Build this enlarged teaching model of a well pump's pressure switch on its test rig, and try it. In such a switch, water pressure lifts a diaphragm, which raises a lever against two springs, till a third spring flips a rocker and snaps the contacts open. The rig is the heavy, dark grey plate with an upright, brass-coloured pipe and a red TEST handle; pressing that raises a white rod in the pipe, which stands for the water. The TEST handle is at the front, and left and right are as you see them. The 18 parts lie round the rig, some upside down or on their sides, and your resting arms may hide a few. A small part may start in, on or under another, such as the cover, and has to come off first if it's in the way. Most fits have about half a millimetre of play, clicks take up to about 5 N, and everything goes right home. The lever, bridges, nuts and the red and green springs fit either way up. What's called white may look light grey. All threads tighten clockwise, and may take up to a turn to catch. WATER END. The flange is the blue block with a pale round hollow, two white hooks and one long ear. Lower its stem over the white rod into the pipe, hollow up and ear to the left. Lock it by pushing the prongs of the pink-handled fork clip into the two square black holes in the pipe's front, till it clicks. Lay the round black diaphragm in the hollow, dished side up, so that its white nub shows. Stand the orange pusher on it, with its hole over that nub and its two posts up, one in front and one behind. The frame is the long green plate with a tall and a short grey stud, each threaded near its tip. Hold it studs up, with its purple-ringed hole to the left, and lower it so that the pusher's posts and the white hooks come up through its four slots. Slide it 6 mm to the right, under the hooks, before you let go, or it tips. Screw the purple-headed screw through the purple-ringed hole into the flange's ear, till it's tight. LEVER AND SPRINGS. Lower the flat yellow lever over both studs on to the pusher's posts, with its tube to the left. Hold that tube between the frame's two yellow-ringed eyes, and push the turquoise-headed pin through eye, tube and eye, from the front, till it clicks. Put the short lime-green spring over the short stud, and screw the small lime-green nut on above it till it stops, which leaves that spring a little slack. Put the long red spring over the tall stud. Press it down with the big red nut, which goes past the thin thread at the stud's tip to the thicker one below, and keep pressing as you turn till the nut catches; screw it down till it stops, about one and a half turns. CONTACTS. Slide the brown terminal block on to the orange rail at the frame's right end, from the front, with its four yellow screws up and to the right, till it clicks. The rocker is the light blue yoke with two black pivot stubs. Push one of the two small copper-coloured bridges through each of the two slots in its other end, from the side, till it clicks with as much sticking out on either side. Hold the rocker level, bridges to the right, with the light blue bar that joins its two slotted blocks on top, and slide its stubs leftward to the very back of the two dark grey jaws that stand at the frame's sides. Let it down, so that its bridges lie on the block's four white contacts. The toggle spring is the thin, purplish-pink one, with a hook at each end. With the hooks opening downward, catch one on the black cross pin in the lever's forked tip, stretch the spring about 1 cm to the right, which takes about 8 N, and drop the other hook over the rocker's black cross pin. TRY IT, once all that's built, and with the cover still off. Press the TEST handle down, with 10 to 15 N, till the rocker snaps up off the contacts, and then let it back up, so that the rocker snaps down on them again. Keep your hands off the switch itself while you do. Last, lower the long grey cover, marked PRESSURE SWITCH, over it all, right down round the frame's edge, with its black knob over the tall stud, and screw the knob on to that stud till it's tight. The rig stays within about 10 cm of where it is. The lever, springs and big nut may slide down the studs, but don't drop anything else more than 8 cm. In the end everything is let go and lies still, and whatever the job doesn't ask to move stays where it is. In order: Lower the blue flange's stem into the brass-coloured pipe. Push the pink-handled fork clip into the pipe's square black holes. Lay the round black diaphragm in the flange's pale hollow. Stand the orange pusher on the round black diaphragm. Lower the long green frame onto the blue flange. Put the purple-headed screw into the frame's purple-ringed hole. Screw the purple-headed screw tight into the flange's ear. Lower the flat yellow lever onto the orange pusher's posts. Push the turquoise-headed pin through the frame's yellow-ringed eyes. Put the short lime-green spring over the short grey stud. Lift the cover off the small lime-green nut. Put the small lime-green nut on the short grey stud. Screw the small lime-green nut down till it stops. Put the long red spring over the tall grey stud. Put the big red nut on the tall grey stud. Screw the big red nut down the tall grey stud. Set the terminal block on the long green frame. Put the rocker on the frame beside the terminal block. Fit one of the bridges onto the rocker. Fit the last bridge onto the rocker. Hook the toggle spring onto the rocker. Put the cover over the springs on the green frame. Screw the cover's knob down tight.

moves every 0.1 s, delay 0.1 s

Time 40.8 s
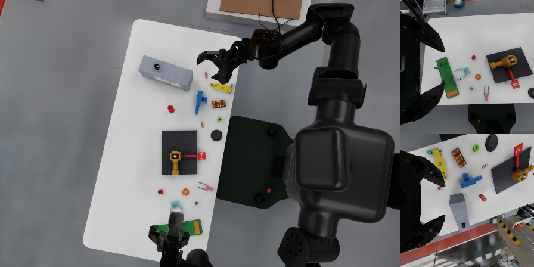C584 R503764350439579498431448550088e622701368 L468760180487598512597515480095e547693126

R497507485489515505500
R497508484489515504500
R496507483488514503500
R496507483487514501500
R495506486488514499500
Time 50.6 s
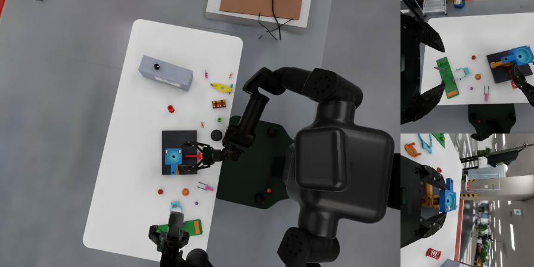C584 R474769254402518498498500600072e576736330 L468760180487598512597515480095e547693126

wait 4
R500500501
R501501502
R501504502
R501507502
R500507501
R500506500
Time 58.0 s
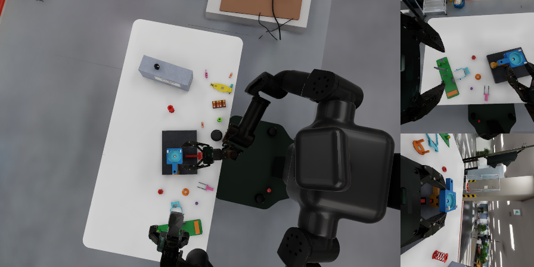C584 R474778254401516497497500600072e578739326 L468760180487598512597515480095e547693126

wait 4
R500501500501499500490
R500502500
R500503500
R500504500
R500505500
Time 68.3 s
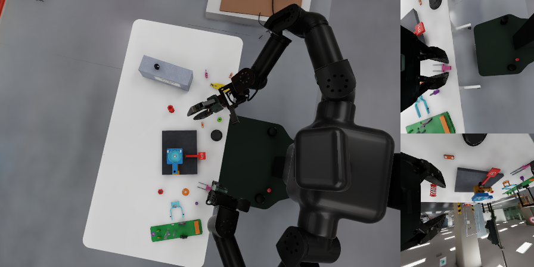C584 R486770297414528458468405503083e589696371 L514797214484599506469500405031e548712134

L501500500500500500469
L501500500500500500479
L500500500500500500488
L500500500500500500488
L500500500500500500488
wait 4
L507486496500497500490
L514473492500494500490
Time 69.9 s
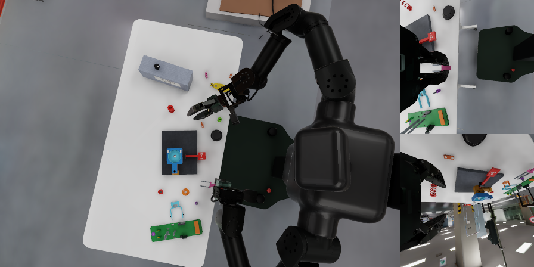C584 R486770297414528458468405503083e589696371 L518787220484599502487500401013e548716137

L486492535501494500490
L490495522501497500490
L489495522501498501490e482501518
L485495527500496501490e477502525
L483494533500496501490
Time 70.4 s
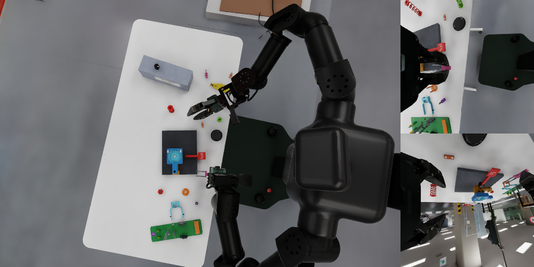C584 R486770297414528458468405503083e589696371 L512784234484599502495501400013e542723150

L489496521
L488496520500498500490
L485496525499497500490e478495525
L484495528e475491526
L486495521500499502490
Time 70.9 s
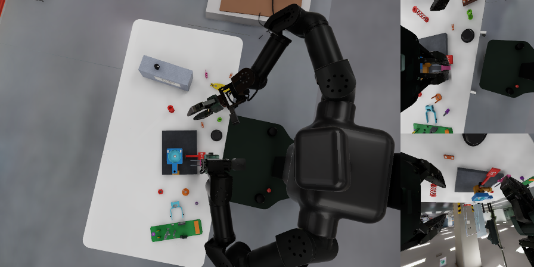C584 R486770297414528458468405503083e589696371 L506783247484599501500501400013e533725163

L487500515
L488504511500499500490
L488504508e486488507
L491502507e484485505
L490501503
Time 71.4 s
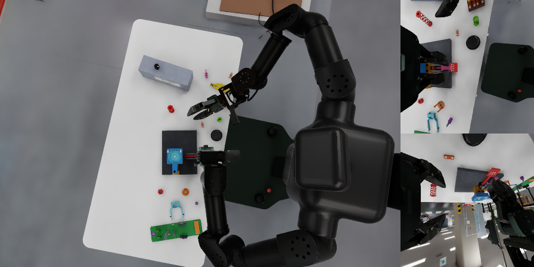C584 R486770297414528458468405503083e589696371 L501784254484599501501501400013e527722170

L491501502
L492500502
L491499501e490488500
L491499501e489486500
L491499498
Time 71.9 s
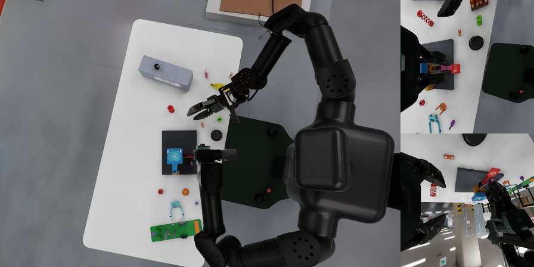C584 R486770297414528458468405503083e589696371 L497784255484599501501501400013e524719170

L496500499
L498499499
L498499500
L498499500
hold
hold
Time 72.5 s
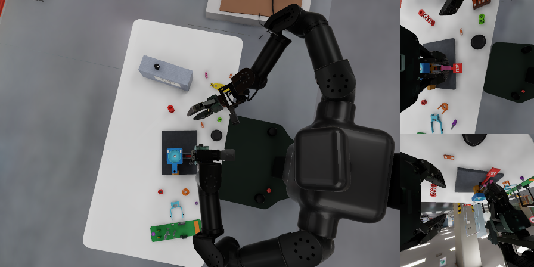C584 R486770297414528458468405503083e589696371 L496784255483599500501501400013e522717170

hold
L499500499500499502490
L499500498499499503490
L502500499
Le498496499
Le498496499
hold
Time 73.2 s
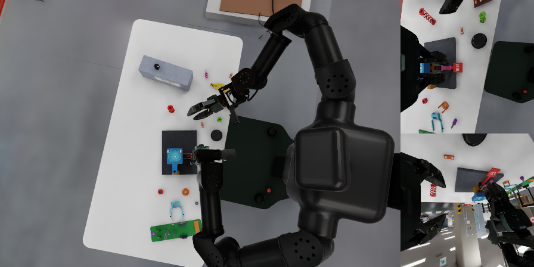C584 R486770297414528458468405503083e589696371 L496784254481598499502500400013e522717170

hold
hold
hold
L499500499
hold
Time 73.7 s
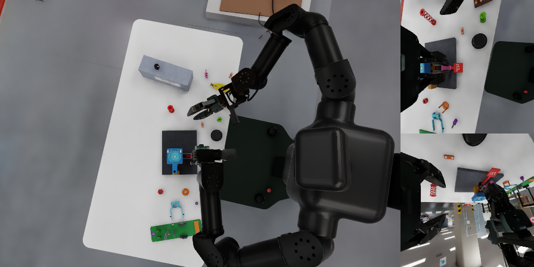C584 R486770297414528458468405503083e589696371 L495784255481598499502500400013e522716170

L497500500
L496501500
L494501499e493489499
L494500500e492488499
L492499498
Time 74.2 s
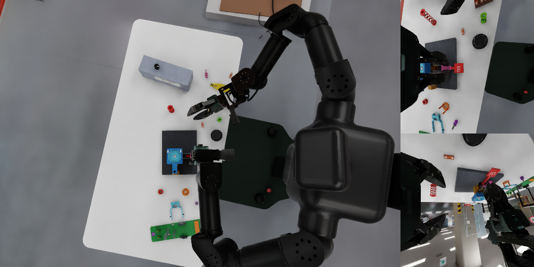C584 R486770297414528458468405503083e589696371 L494784255481598500502500400013e521714170

L493501499
L492501499
L492500500
L493500500e495491500
L493500500e494490499
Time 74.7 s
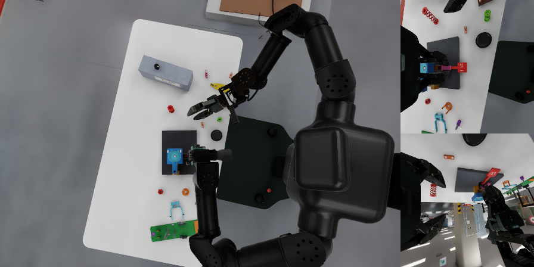C584 R486770297414528458468405503083e589696371 L491784254481598500502500400013e519712170

L491500499
L493500499
L493500499
L492500500
L493499500
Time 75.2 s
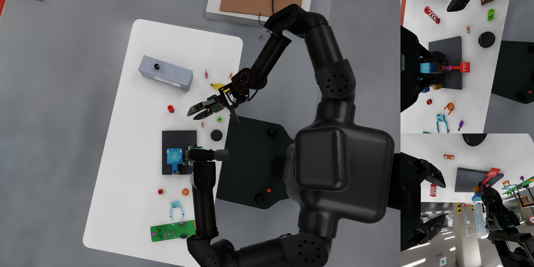C584 R486770297414528458468405503083e589696371 L488784254481598500502500400013e517709171

L493499500
L491500500
L491500500e496492500
L493499500e496492500
L493499499
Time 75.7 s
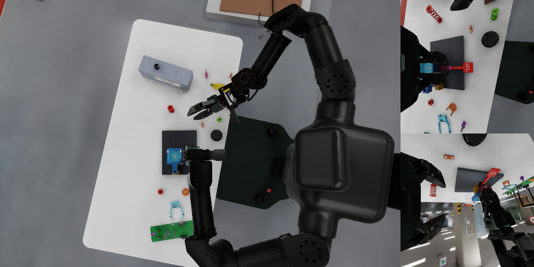C584 R486770297414528458468405503083e589696371 L485784254481598499502500400013e516708172

L493500500
L493500500
L494499500
L494498500
L494498500
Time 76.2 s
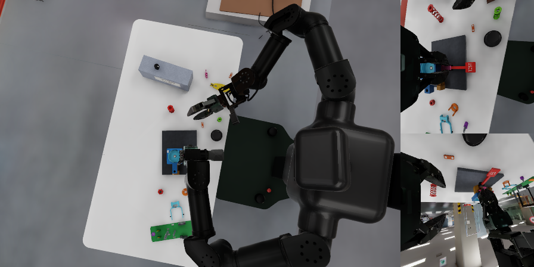C584 R486770297414528458468405503083e589696371 L483784254481598499502500400013e515707172

L494498500
L494498500
L494498500
L494498500
L494498500
L494498500
L494498500
L494498500
L494498500
R500500500500500500481 L494498500501499501514
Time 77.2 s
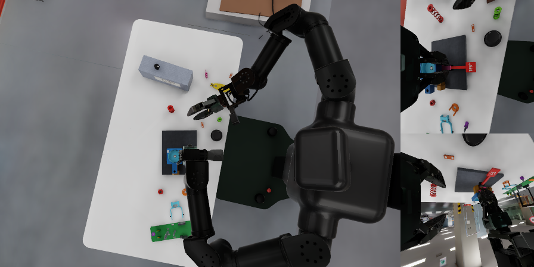C584 R486770297414528458468405503083e589696371 L483784254482598499501500400013e515706172

R500500500500500500481 L494498500501499501510
R500500500500500500485 L495498499501499501507
R500500500500500500494
hold
hold
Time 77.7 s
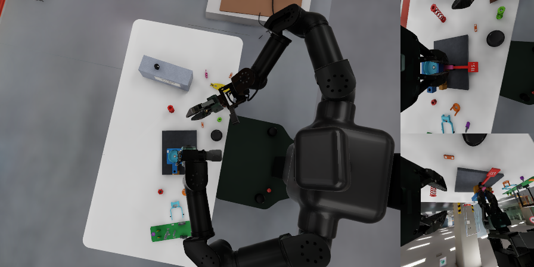C584 R486770297414528458468405503065e589696371 L481784254481598500503500400021e515706172

hold
R507504497500500493500 L503486500501499500500
R515509494501501487500 L504471499501498499500
R513504493500501489500 L502470500
R512504492499500490500 L498469499505496500500
R512505494500501489500 L498467497508493499500
R512504493499501489500 L496463495508491499500
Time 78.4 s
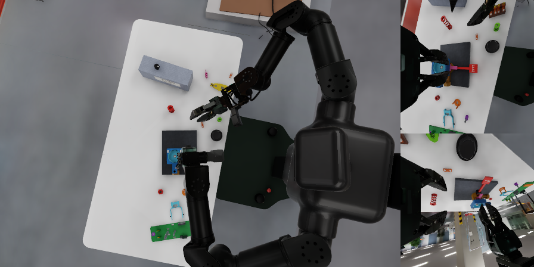C584 R491774296420544460451413502065e590694372 L483773254482598503506504400021e515703168

R507500494499501494500 L497476497504495500500
R507502496499501493500 L496477496505495500500e500487487
R512506493498501488500 L496471493508491498500e503485480
R510503494499502489500 L493469492508491499500
R512503493499502488500 L493470492510491497500
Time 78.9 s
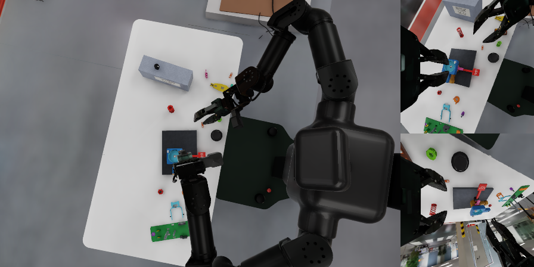C584 R498778294430560462434425505065e590692373 L481756251483598514522518404021e517698159

R515506490498502485500 L492468489512489496500
R508502491498501491500 L493479491507492498500
R508501491498502490500 L494484491507492497500
R515507492498503484500 L493482487511489494500
R515504488498502484500 L487482481512487494500
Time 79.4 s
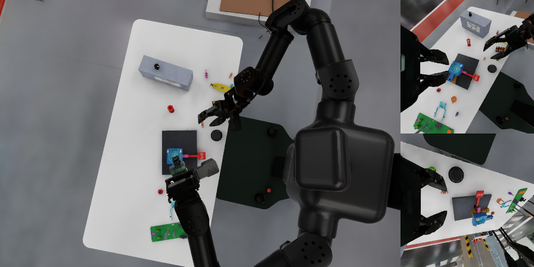C584 R506782291445575464417445510065e587692372 L478744246486595529540532414021e521694149

R515506490499503483500 L488486482512487494500
R515506488499502483500e484508493 L488494482511487493500
R513505489499502483500e484509492 L488499481511488492500
R515508491499502483500 L488506480511488491500
R515508491500501483500 L487510480511487490500
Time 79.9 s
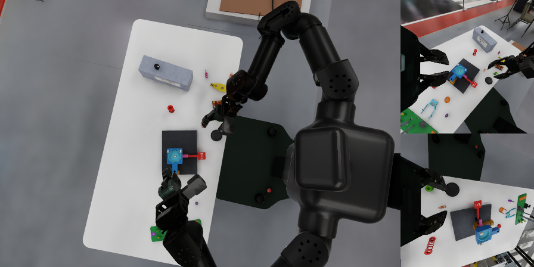C584 R516787287471589465404475515065e579694369 L472739237489588547562542434021e530693138

R516508491501501482500 L488517481511488489500
R514507490500500483500 L488521481511488490500
R506504494500499491500 L490528482510488489500
L491533483510489488500
L495522489506494492500
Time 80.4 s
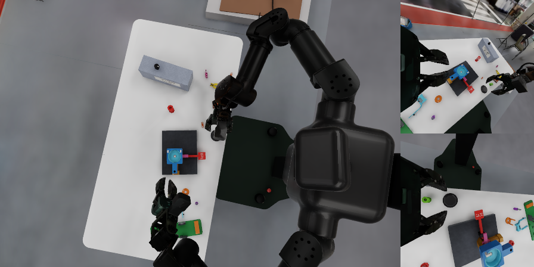C584 R523791284495594466401500515065e570696364 L466748230493577563581541459021e537694133

L496523490504495493500
L496527493507494492500
L496531491506493491500
L499528494504495493500
L499522497504497495500
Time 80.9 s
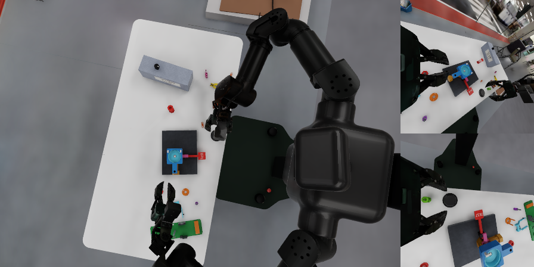C584 R523791284495594466401500515065e570696364 L464760225496571571590533472021e538699134

L500519497503497495500
L500516497502497496500
L501513499502498497500
L501512499502499497500
L500510499501499497500
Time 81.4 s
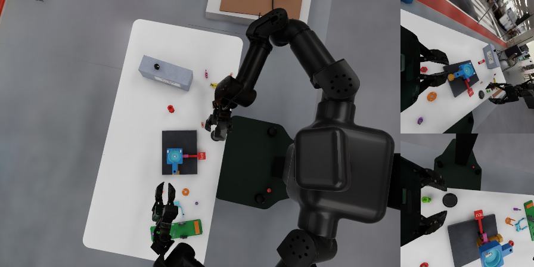C584 R523791284495594466401500515065e570696364 L463768224497567574593529478021e538703135

L501510499501499497500
L501509499501499497500
L502510498501499497500
L502506499e503507502
L502504500
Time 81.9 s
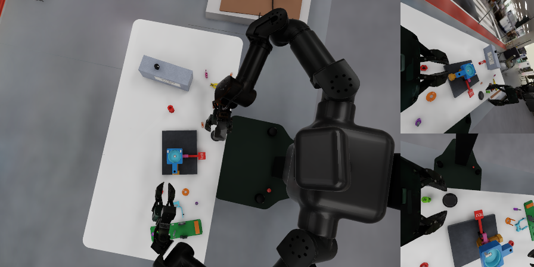C584 R523791284495594466401500515065e570696364 L463771224498565576594526480021e538705137

hold
hold
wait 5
R501506498
R501511496
R502512495
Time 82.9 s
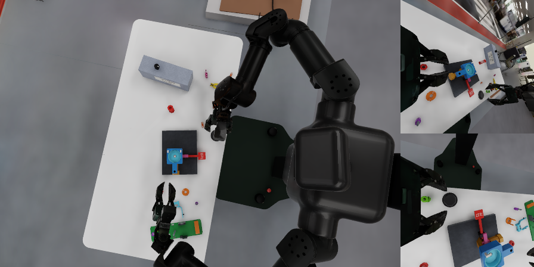C584 R522792283495594467401500515065e569697364 L463772224498565576595526480021e538706137

R501510496
R501507497
R501507497
R500507497
R501507497
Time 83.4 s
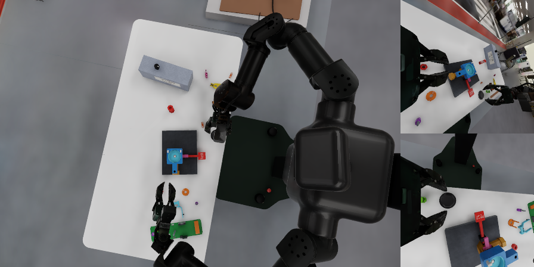C584 R523796282495594467401500515065e569699362 L463772224498565576595526480021e538706137

R501507497
R501504498
R501502499
hold
hold
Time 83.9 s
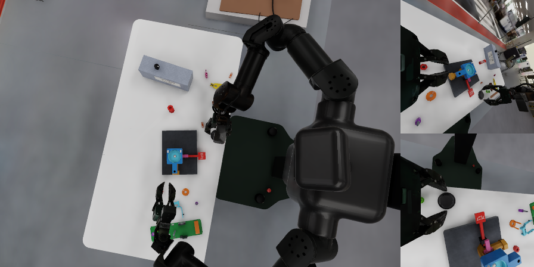C584 R523798281495594467401500515065e568700361 L463772224498565576595526480021e538706137

R500500499500501500460
R500500499500501500460
R500499499500500500460
R501501500500500500460
R501501500500500500460
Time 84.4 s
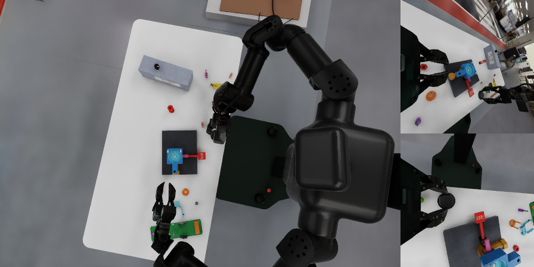C584 R523798281495594467401500516047e568700361 L463772224498565576595526480021e538706137

R501501501500500500460
R501500501
hold
hold
hold
R498486497497502500490 L508497495504494496540
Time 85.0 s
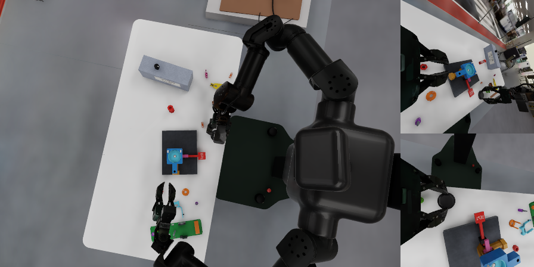C584 R523798281494594466401500515047e569700362 L463772224498565576595526480021e539706137

R495472494495504501490 L516495489507489491540
R484467488489506503490 L521495486507488488540
R480470483485508503490 L521494490508488488526
R481474485484509503490 L520494491509489488515
R481474483484509503490 L519495492509489488507
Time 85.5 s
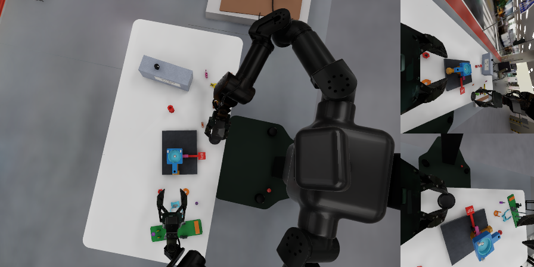C584 R519786275489587451403502525047e574699365 L471769219493555583600509502070e547700129

R482475485484509501490 L517494493508489488500
R481474485483508501490 L518494494509490487500
R481475486483508501490 L517494495509491487500
R482475486483508501490 L517495495509491487500
R482475486483507501490 L516495497510491487500
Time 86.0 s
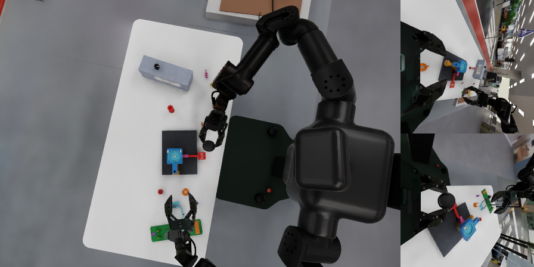C584 R511773265480567429408511537047e580700367 L479765216487541590596484521074e553694123

R482476486484507500490 L516497498510492486500
R482476486483506500490e506514495 L515496499510492486500
R482474484482505500490e505516494 L515495500510493486500
R482474484482505499490 L515496501510494486500
R482474484482505499490 L514495502511494486500
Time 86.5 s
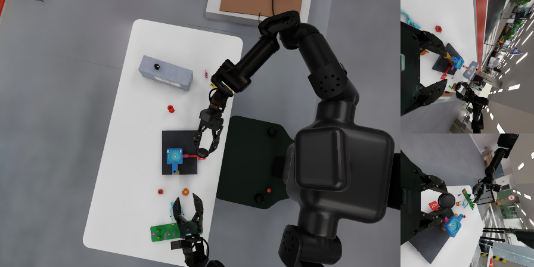C584 R503761257472542414412525541047e583705366 L485761216481527595585456529074e557690121

R482474484482505499490 L513495503511494486500
R483475484482504499490 L512495504511495486500
R483473484482503499490 L511494506512496486500
R482474484482503498490 L511494507512496485500
R488483491490502499490 L510495509512496485500
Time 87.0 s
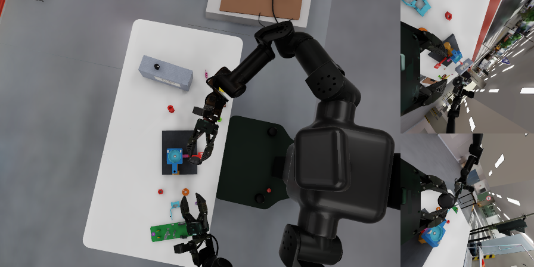C584 R496749249467517407416540537047e582712361 L490758217477513596569432525074e558691121

R495494498 L509494509512497486500
R496496501 L509494510512498485500
R497497501 L508494511513498485500
R497496501 L507493513513499486500
R498497500 L506495513512499486500
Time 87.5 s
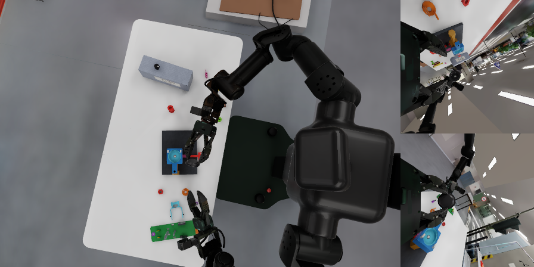C584 R494745247466509406417544534047e581715359 L494754222472495596544411508074e559695122

R499498500 L503494513513499486500
L503493514513500486500e505520507
L501493515513500486500e504522508
L499493514513500487500
L500494516512501488500
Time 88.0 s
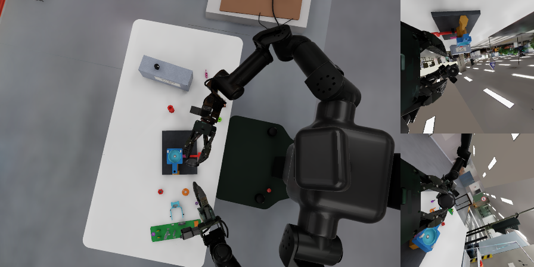C584 R493745247466509406417544535047e581715359 L496751230469479593519403485074e560704125

L499495514510501490500
L499496512508502492500
L499497509506501494500
L498496508505501495500
L499497507505501495500
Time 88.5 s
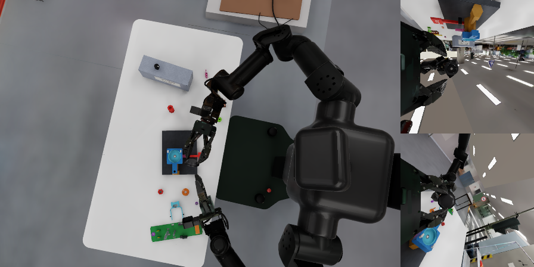C584 R493745247466509406417543534047e581715359 L496748236467470589503405469074e559712130

L498498507504501496500
L499498507504501496500
L499498507504501496500
L500499504502501498500
hold
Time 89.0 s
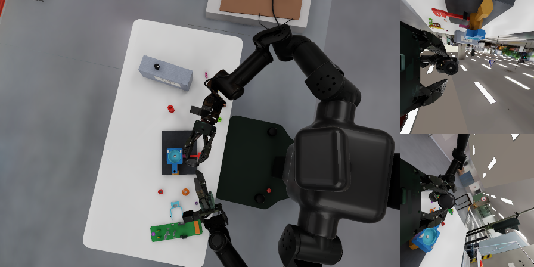C584 R493745247466509406417543534047e581715359 L496747239466466588496407462074e558716132

hold
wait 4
L497497507
L495495514501500499500
L497493512
L498494510
